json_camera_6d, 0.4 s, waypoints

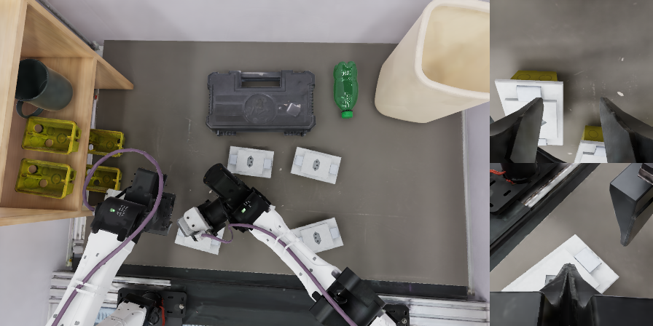R -136 179 744, -78 59 22, -58 -81 13, 0. L -201 130 762, -13 10 99, 20 -97 12, 51. Camera 861, -6 -11 -99
{"right": {"position": [-0.136, 0.179, 0.744], "rotation": [-0.256, 0.022, -0.966, -0.575, -0.807, 0.134], "gripper": 0.000}, "left": {"position": [-0.201, 0.130, 0.762], "rotation": [-0.971, -0.212, -0.111, 0.198, -0.973, 0.121], "gripper": 0.051}}

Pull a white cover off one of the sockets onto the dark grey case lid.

{"right": {"position": [-0.136, 0.177, 0.746], "rotation": [-0.264, 0.028, -0.964, -0.568, -0.812, 0.132], "gripper": 0.000}, "left": {"position": [-0.185, 0.174, 0.758], "rotation": [-0.960, -0.220, 0.175, 0.238, -0.967, 0.093], "gripper": 0.050}}
